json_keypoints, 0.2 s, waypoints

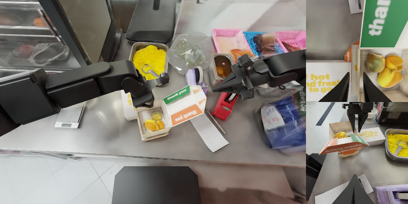R 479 -185 222, -3 83 -55, 100 4 0, 0. L 471 39 142, -2 -36 -93, -96 -26 12, 22. Base. Camera 220 27 595, 49 0 -87, 0 -100 0
{"right": {"points": [482.5, -284.7, 287.4, 468.5, -184.9, 221.5, 488.5, -184.2, 221.5]}, "left": {"points": [473.5, 81.6, 253.6, 451.0, 33.2, 144.1, 491.5, 44.3, 139.0]}, "base": [0.0, 0.0, 0.000]}

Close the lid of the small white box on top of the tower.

{"right": {"points": [482.5, -284.6, 287.3, 468.6, -184.8, 221.5, 488.6, -184.0, 221.5]}, "left": {"points": [474.6, 82.1, 253.6, 451.3, 33.4, 144.2, 493.5, 45.0, 138.9]}}
